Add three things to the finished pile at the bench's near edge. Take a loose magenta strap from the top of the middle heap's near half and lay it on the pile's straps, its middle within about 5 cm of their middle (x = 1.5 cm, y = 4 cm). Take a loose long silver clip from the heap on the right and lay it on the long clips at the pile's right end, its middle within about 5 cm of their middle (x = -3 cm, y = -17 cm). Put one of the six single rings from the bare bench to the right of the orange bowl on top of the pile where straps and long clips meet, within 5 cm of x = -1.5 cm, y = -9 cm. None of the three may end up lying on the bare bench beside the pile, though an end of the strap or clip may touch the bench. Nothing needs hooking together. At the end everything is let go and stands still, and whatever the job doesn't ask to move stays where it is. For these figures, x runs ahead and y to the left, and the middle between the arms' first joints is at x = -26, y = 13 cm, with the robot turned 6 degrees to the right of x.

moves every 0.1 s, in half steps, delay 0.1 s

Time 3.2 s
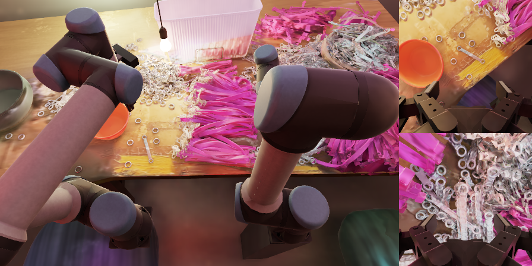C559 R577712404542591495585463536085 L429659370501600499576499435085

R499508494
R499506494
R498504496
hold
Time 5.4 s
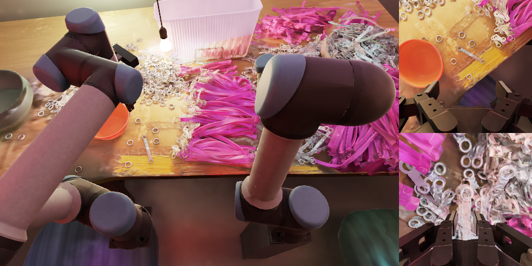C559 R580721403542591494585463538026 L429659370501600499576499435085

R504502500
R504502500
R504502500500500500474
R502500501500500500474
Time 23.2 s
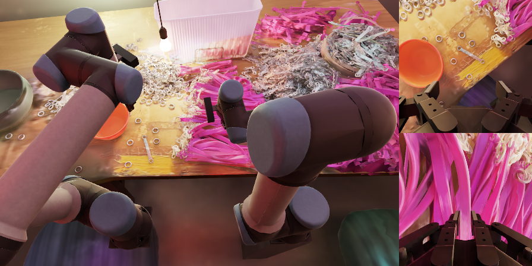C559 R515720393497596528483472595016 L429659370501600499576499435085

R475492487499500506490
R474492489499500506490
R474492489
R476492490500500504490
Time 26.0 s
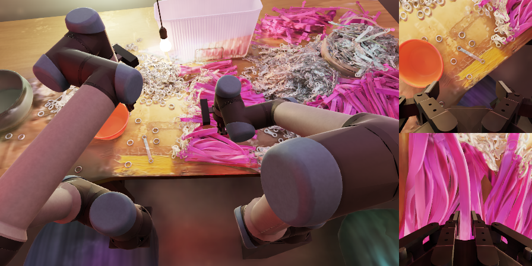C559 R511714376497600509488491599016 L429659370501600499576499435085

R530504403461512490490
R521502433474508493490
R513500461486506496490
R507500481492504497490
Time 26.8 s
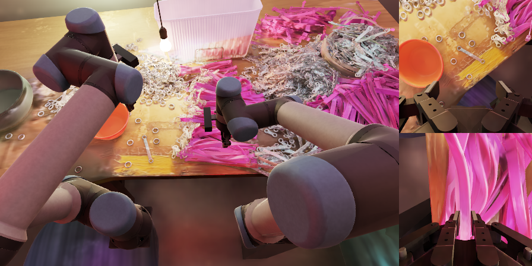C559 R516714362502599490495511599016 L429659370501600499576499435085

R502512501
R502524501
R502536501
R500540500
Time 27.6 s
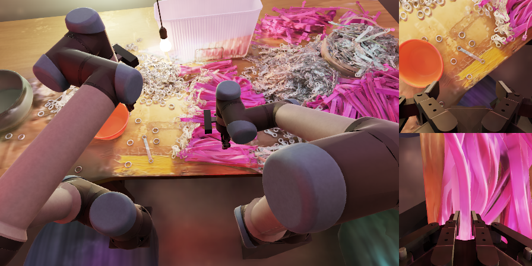C559 R516719362502599490495510599016 L429659370501600499576499435085

R500524496
R500518496
R500512496
R500510496
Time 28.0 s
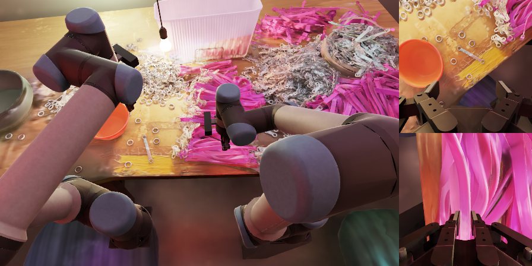C559 R516722362502599490495510599016 L429659370501600499576499435085

R500508496500498500514
R500506496500498500514
R500506496500500500514
R499504497500500500514
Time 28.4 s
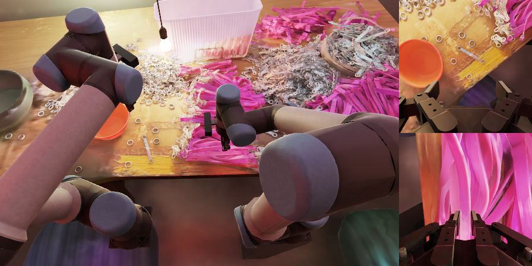C559 R516723362502599490495510599018 L429659370501600499576499435085

R501502498500500500509
hold
hold
hold
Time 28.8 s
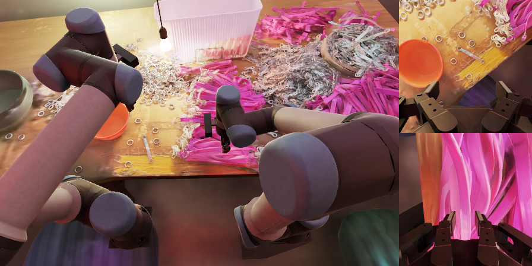C559 R516723362502599490495510599030 L429659370501600499576499435085

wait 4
R499486502
R499474502
R499464502
R499464502
R499460502
R499456502
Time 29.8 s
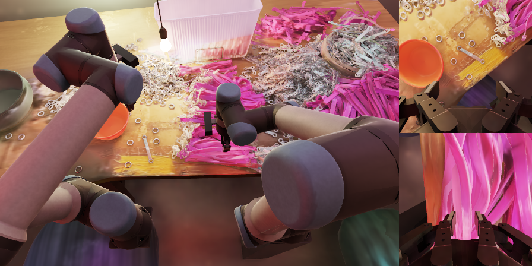C559 R516720361503599489495511599030 L429659370501600499576499435085

R498452503
R498458503
R498468503
R498480503
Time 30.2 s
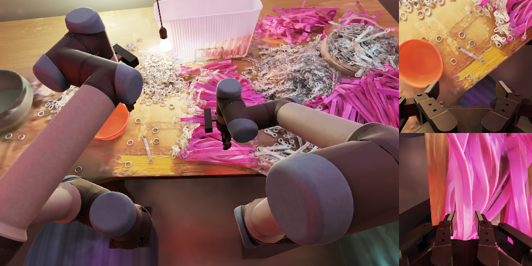C559 R516715361503599489495511599030 L429659370501600499576499435085

R499488502
R499492502
R499496502
hold
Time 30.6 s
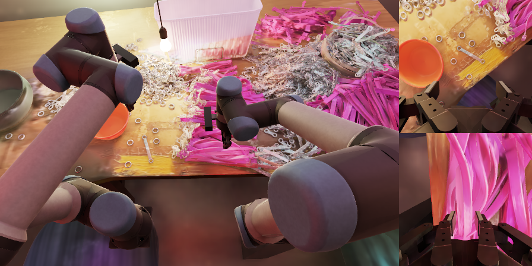C559 R516713362502599490495511599030 L429659370501600499576499435085

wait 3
R510496514500504500500
R539478548502516501500
R585454595504534500500
R641426640507554500500
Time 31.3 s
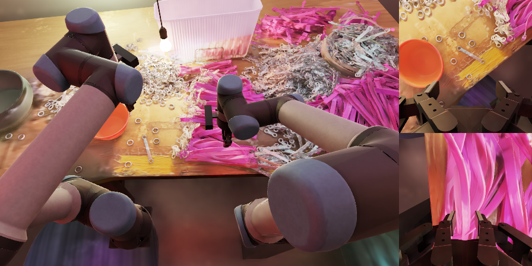C559 R517712364502599490497510599030 L429659370501600499576499435085

R703398669512572500500
R677414639509560501500
R718400634510568499500
R666426589507550500500
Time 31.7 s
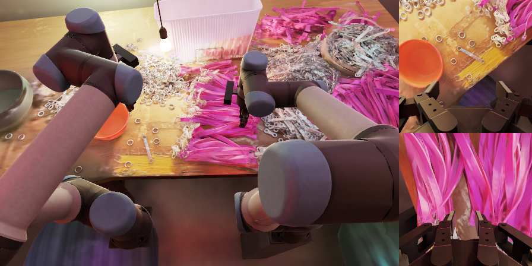C559 R536702381500600494521506598030 L429659370501600499576499435085

R700412584508558498500
R722404570508560498500
R682422552507550497500
R682424538507548497500
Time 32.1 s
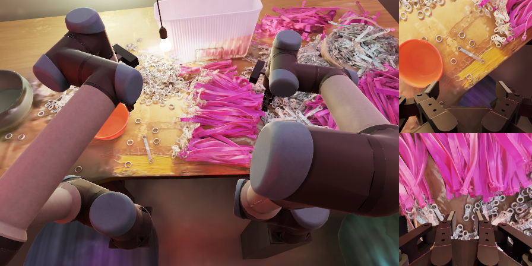C559 R559692393499600497543503590030 L429659370501600499576499435085

R644440522506538499500
R603458512503526499500
R565474505503516499500
R537486502500510500500
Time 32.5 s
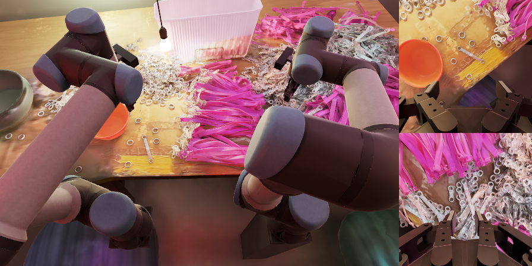C559 R576685396500600499557500582030 L429659370501600499576499435085

R519492500
R510496499
R506498499
hold
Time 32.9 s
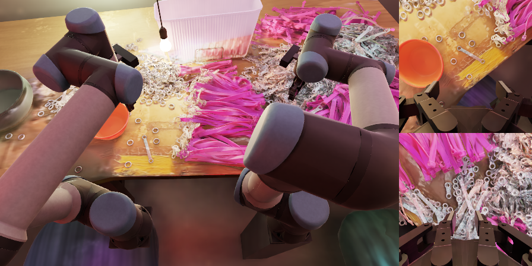C559 R580683397500600500560500580030 L429659370501600499576499435085

hold
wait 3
L501506506
L509524520
L520554540500496500500
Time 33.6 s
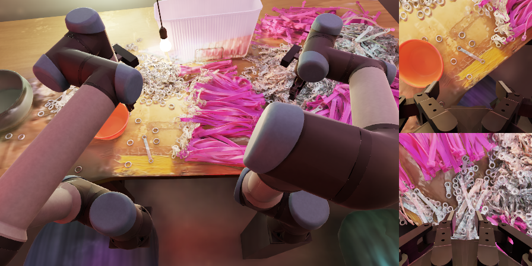C559 R580683396500600499561500580030 L429660370501600499576499435085

L530590561500494500500
L540626579500492500500
L546660590500490500500
L547688591500488500500
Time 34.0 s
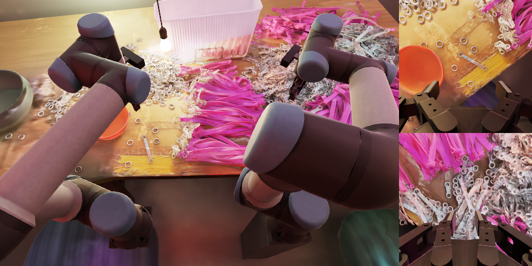C559 R580683396500600499561500580030 L432668376501600500577499437085

L546710585499486502500
L543722571499486502500
L534726554499486502500
L527718536499486502500
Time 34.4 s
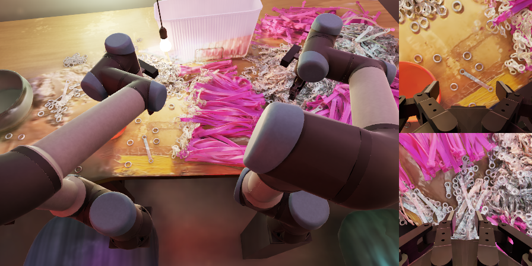C559 R580683396500600500561500580030 L438692387501600500581499441085

L519702519502488501500
L511676505502490501500
L505646496502492501500
L503606492500494500500
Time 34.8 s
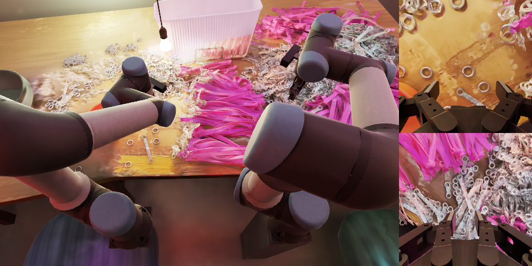C559 R580683396500600500560500580030 L441716391500600500584500445085

L500570493
L499542494
L500522496
L500512496
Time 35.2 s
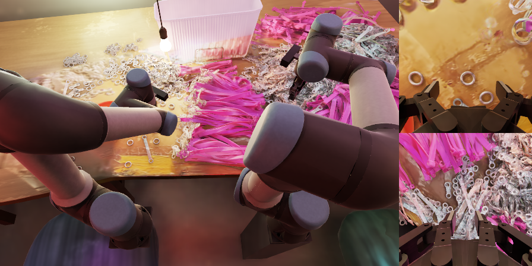C559 R580683396500600500560500580030 L441726391500600500585500447085

L499506497
L499504497
hold
hold
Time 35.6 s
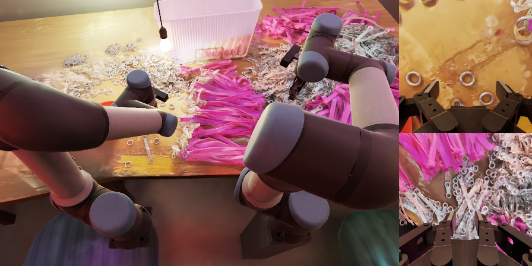C559 R580683396500600500560500580030 L441727390500600500585500447085

hold
hold
L500504500500500500460
L500508500500500500460
L500512500500500500460
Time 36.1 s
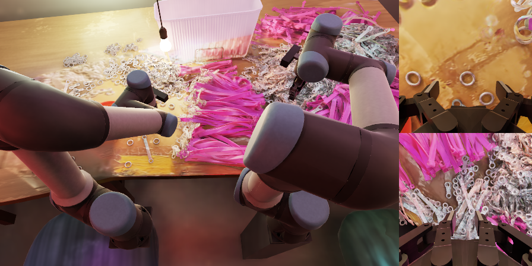C559 R580683396500600500560500580030 L441727390500600500585500447085

L500514500
L500514500500500500468
L500514500500500500482
L500512500500500500493
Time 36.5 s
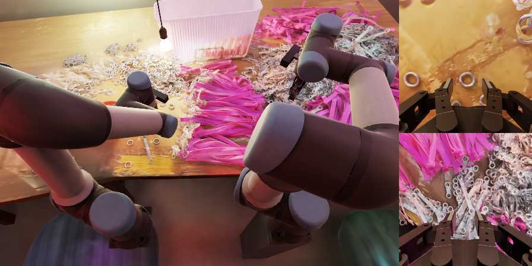C559 R580683396500600500560500580030 L441729390500600500585500447045

L500510500500500500493
L500508500
L500508500
L500508500
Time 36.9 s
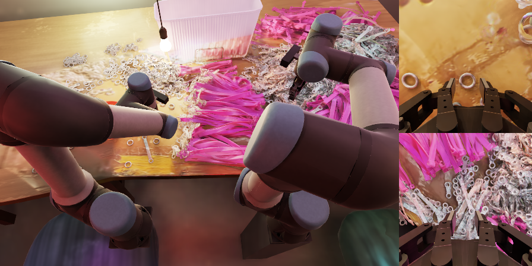C559 R580683396500600500560500580030 L441730390500600500585500447038

L500508500
L500508500
L500508500
L500508500
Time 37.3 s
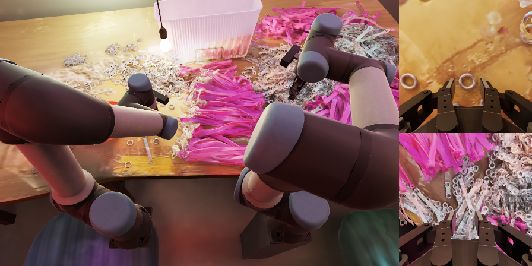C559 R580683396500600500560500580030 L441731390500600500585500447038

L500508500
L500508500
L500508500
L502508501
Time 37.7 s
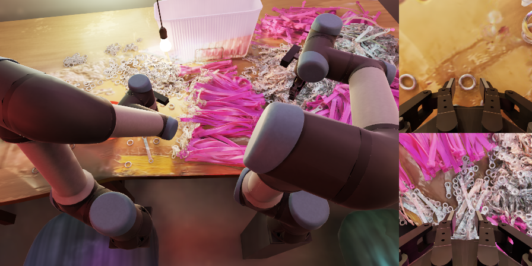C559 R580683396500600500560500580030 L441732390500600500585500447038

L502506501
L502504501
hold
hold
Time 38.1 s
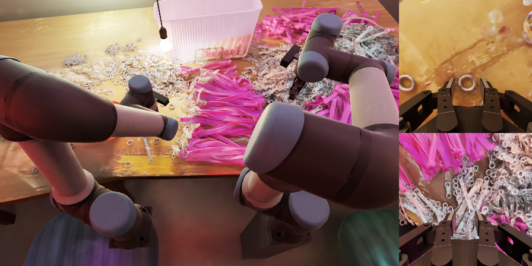C559 R580683396500600500560500580030 L441733390500600500585500447038

hold
hold
L500500500500500500462
L500500500500500500462
L500500500500500500462
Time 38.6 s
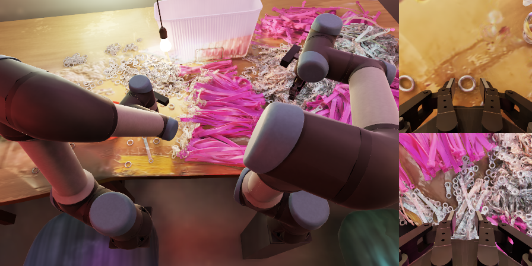C559 R580683396500600500560500580030 L441733390500600500585500447038

hold
L500500500500500500474
L500500500500500500473
L500500500500500500473
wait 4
L500494500
L500488500
L500476500
L500464500
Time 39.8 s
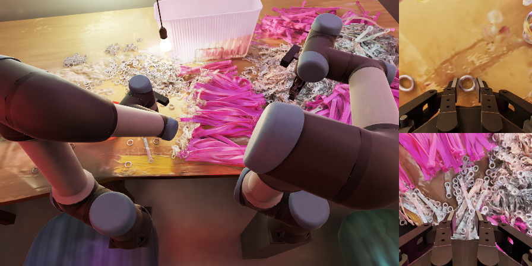C559 R580683396500600500560500580030 L441733390500600500585500447026

L502456501
L503450502
L505446503
L505444503
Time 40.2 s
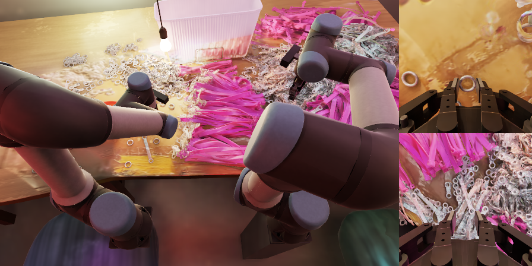C559 R580683396500600500560500580030 L441730389500600499585500447026

L506444501
L505456503
L506456501
L509456501
